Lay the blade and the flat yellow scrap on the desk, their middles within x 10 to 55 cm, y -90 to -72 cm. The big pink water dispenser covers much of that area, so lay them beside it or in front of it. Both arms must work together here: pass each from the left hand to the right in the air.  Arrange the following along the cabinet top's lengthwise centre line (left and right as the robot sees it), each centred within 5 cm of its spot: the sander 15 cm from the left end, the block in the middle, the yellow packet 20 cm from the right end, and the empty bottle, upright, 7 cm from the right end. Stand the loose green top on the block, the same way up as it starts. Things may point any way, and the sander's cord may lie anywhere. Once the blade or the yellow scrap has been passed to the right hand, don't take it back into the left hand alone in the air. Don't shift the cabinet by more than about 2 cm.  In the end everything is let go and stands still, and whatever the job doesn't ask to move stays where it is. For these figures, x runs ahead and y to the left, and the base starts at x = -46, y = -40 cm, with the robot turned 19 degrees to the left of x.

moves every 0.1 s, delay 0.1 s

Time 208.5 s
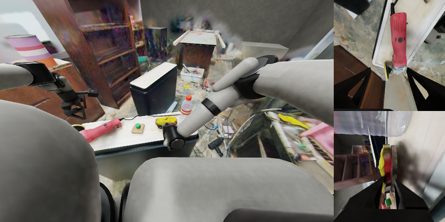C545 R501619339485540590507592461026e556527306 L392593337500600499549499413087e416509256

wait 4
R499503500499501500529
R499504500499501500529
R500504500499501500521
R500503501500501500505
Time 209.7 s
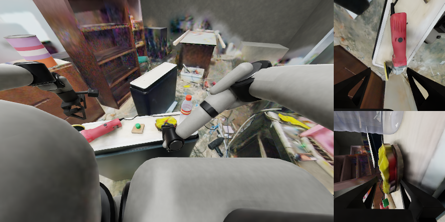C545 R500623338485541590507591459054e556530307 L392593337500600499549499413087e416509256

R504497484
R505498480
R506497479
R507497480499500499500
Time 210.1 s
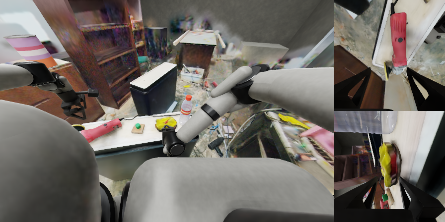C545 R501622331484540590506592460054e557532307 L392593337500600499549499413087e416509256

R507489477495500499500
R508481475492501498500
R507474476491501498500
R506472478492501498500
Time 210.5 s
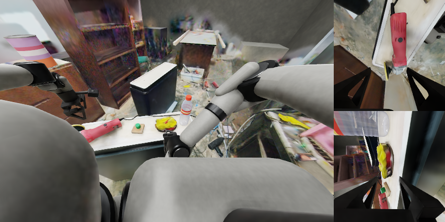C545 R503620321485547587507588453054e559530307 L392593337500600499549499413087e416509256

R507483487495501498500e499472493
R504493498e495482496
R502497504
hold
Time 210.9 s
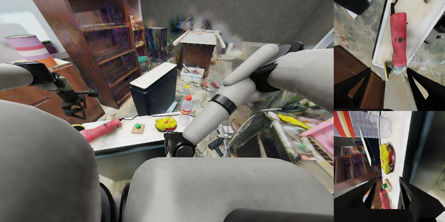C545 R504612316486553584508585448054e560521305 L392593337500600499549499413087e416509256

hold
hold
hold
hold
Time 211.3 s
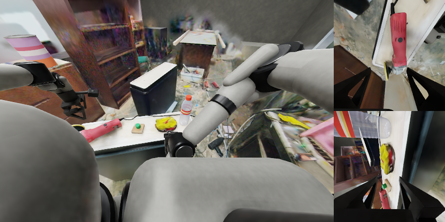C545 R504612316486553583508585447054e560521305 L392593337500600499549499413087e416509256

hold
hold
hold
hold
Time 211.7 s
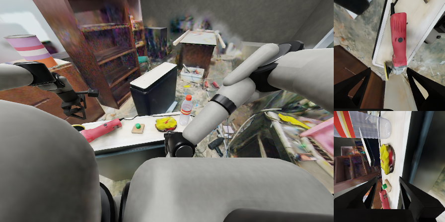C545 R505612316486553583508585447054e560520305 L392593337500600499549499413087e416509256

hold
hold
hold
hold
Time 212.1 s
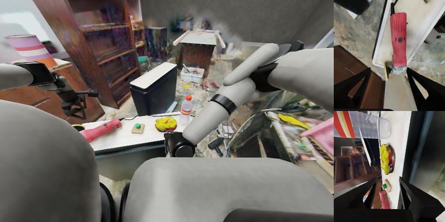C545 R505612316486553583508585447054e560520305 L392593337500600499549499413087e416509256

hold
hold
hold
hold
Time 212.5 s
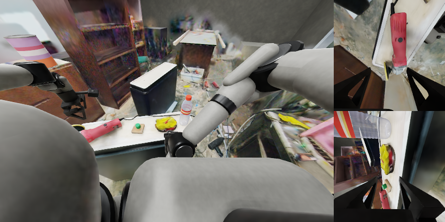C545 R505612316486553583508585447054e560520305 L392593337500600499549499413087e416509256

done
